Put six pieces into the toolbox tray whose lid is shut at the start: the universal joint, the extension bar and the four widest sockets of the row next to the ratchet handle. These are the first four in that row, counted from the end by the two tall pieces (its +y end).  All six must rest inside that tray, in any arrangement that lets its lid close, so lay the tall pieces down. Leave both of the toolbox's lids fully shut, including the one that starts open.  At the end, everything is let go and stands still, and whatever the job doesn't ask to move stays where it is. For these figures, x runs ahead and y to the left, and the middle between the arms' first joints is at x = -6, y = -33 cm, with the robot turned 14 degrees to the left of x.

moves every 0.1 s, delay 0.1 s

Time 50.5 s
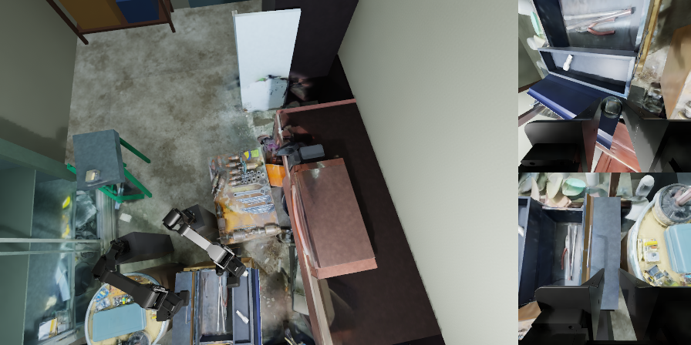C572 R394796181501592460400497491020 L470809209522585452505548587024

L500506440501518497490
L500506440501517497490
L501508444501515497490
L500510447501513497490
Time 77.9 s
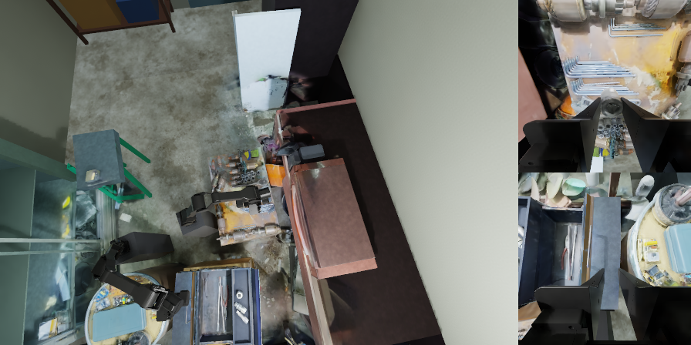C572 R394796181501592460400497491020 L484828303503600500400503498025

L487482433501536500490
L487481432501538499490
L487481432501538499490
L488481433501538499490
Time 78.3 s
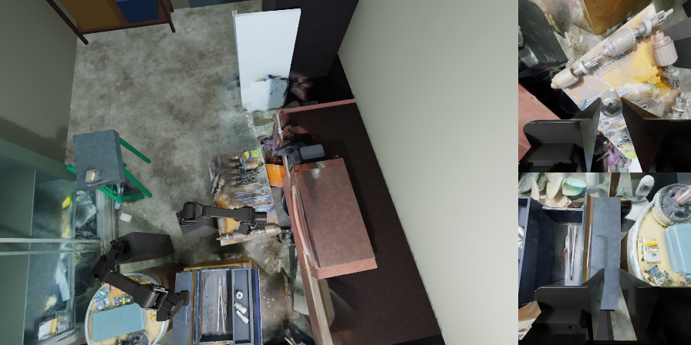C572 R394796181501592460400497491020 L479821276503600499413504548025

L488481433501538499490
L488481432501538499490
L488481432501537498490
L488482432501536498490
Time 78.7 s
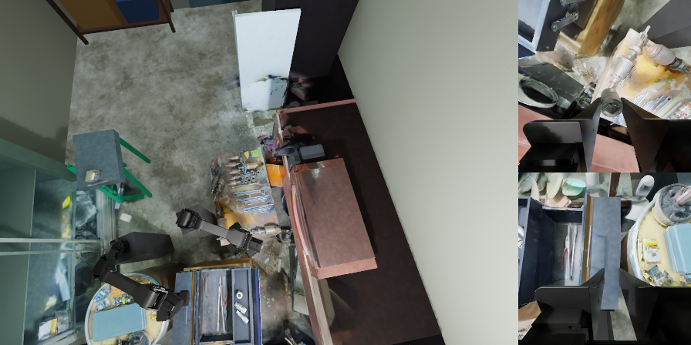C572 R394796181501592460400497491020 L474814249504600498449504586025

L487482432501536499490
L491486435501532499490
L495492437501529499490
L502502441501523499490
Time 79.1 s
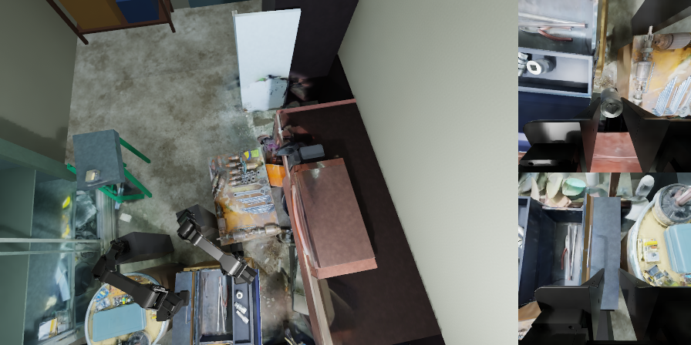C572 R394796181501592460400497491020 L471809223503600497493503600025

L506509443501519499490
L508515451501514500490
L507518457501511500490
L505523471501506501490
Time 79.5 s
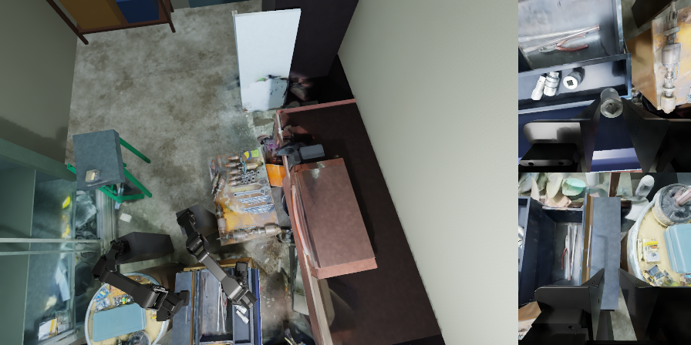C572 R394796181501592460400497491020 L473815203503600498515502599025

L503527482502503502490
L501529489
L501529491502500501490
L501524494
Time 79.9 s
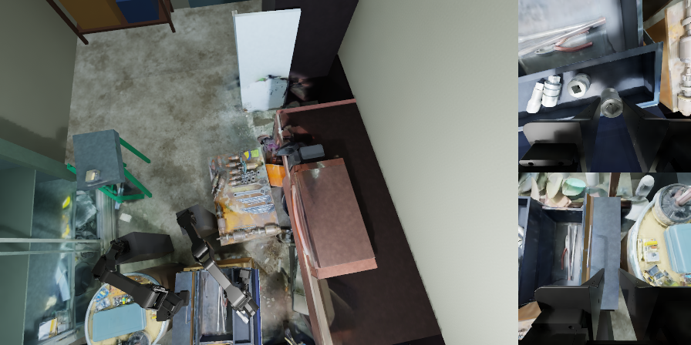C572 R394796181501592460400497491020 L474826197501600500518500598025

L501518497
L501511499
L501507499
L500502500
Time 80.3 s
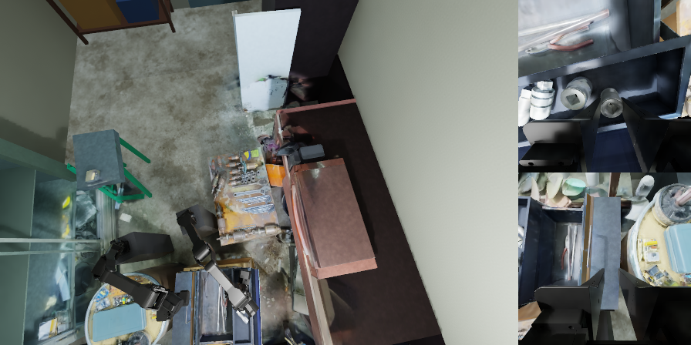C572 R394796181501592460400497491020 L474832197500600501518499598025

hold
hold
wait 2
L500499500500500501515
L501499500500500501515
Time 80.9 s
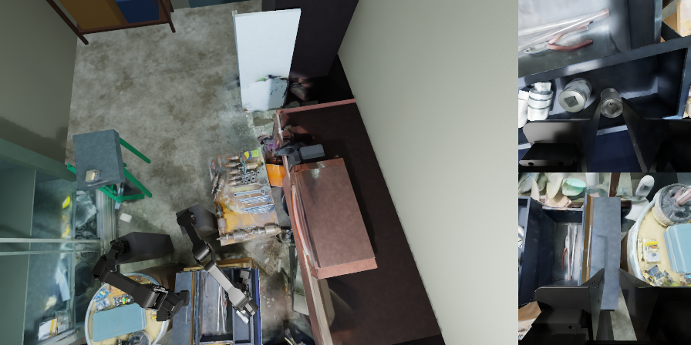C572 R394796181501592460400497491020 L474832197500600501517499598025

L500500500500500500514
hold
hold
hold
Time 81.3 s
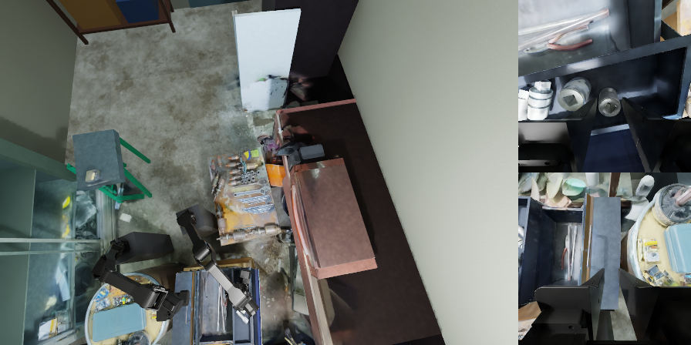C572 R394796181501592460400497491020 L474832197500600501517499599038

hold
hold
L500495500
L500491500
L500478504499500499500
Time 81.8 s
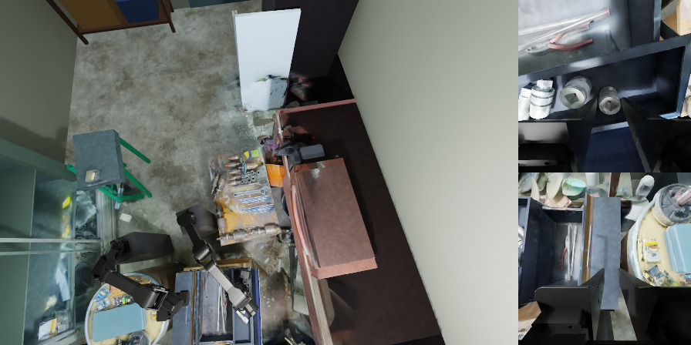C572 R394796181501592460400497491020 L474830196501600500517500599038

L499468508498499499500
L499460521498496499500
L497459532499493499500
L494467548500486500500
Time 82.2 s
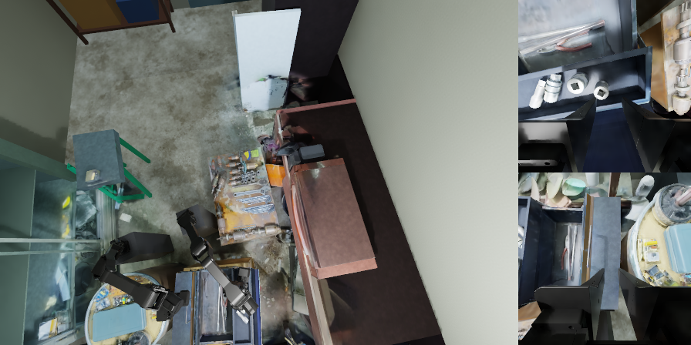C572 R394796181501592460400497491020 L473816204502600499512501599038

L490474558500481501500
L494490566500473501500
L500500569499468500500
L506513571499463501500
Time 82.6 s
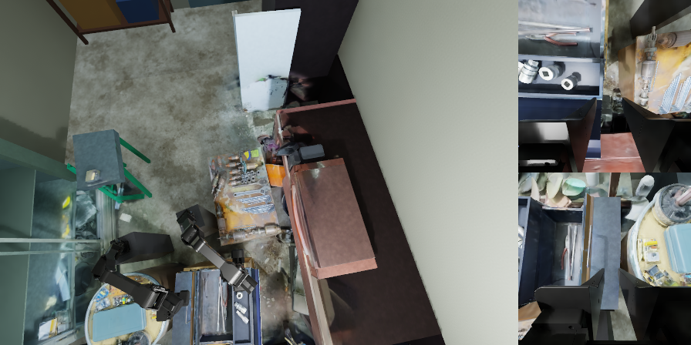C572 R394796181501592460400497491020 L471809225501600499484501599038

L509519571499460501500
L510522571499457501500
L510521570499456501500
L511521570499456501500
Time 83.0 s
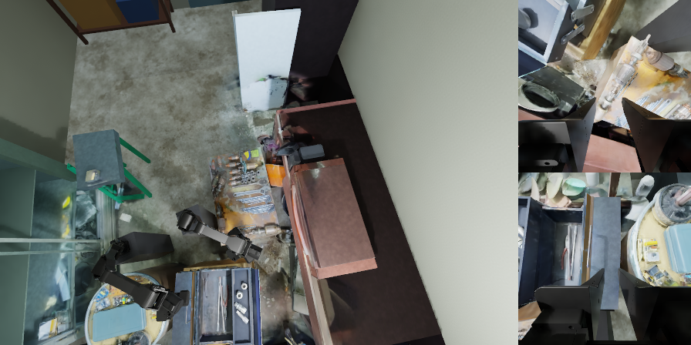C572 R394796181501592460400497491020 L474816253501600500433501574038

L511521571499455500500
L510521571499455500500
L510522571499455501500
L511522571499456501500
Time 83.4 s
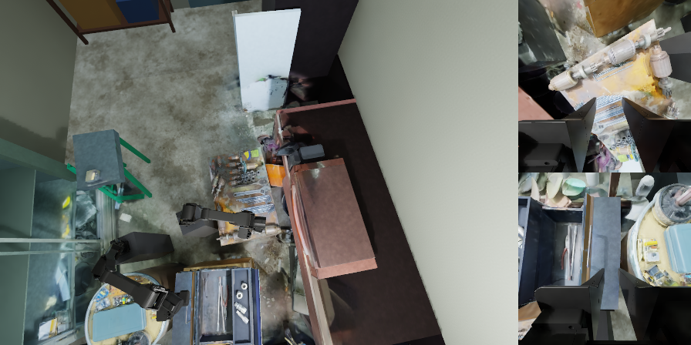C572 R394796181501592460400497491020 L479825285501600500401501512038

L511522571499456501500
L511521570500457500500
L511521570500458500500
L511522570499460500500
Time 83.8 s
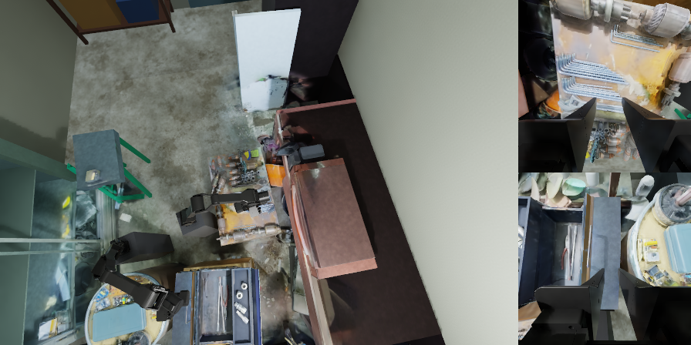C572 R394796181501592460400497491020 L484834313500600500412500453038

L511522571499461500500
L510522568499464501500
L509523564499467501500
L508523553499475500500
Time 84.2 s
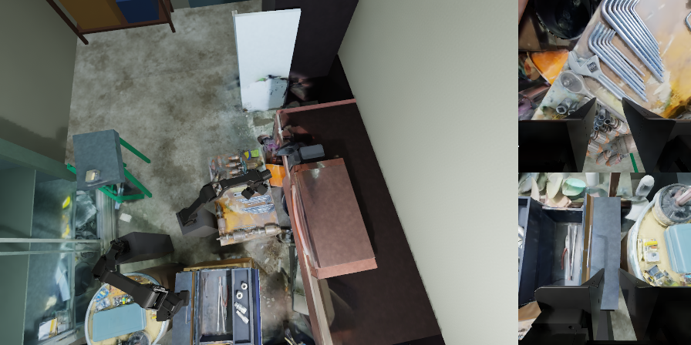C572 R394796181501592460400497491020 L488844341499600500446499416038

L507522545500481500500
L505516529500488500500
L503511519500493500500
L501505508500497500500
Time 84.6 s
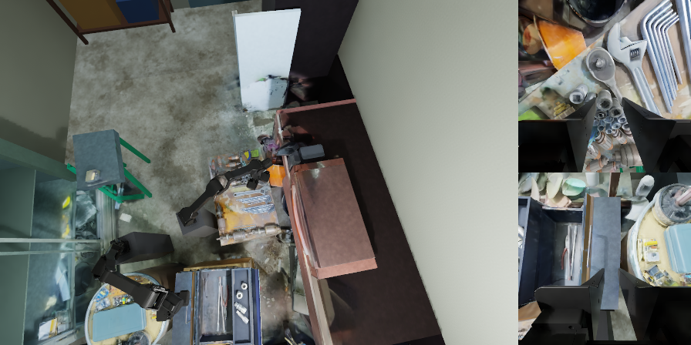C572 R394796181501592460400497491020 L490851354499600499464499407038

L500502503
hold
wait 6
L499502500500507500500
L498504500500514500500
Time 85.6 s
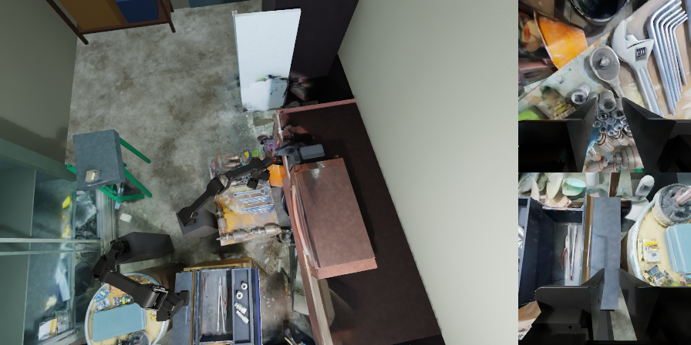C572 R394796181501592460400497491020 L490852354499600499462499407038

L497504500500518500500
L496504500500518500500
L498508500500510500500
L500512500500503500500
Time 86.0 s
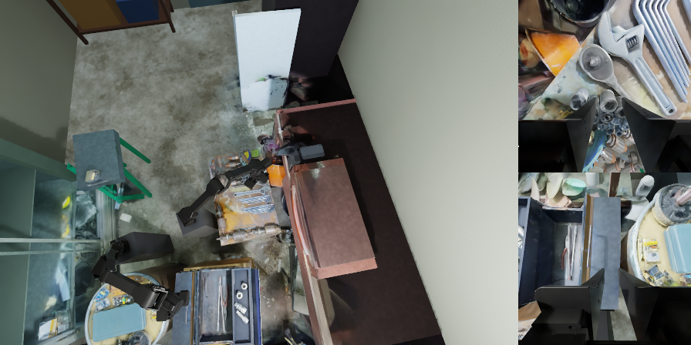C572 R394796181501592460400497491020 L489853354499600499444498417038

L501514500
L500515500
L499511501
L498507501
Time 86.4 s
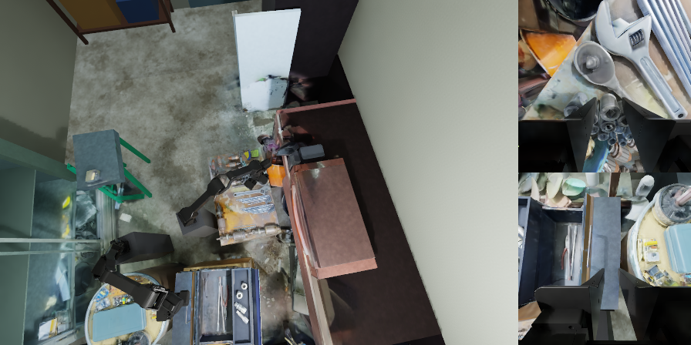C572 R394796181501592460400497491020 L489859354499600499443498418038

L495503504
L492500506
L492500506
L494499505
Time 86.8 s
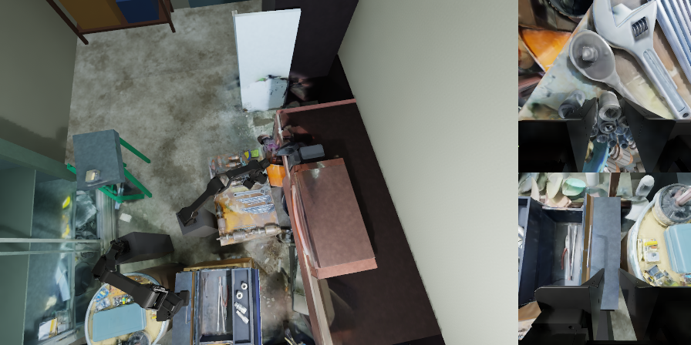C572 R394796181501592460400497491020 L486860356499600499443498418038

L496500503
L498500501
hold
hold
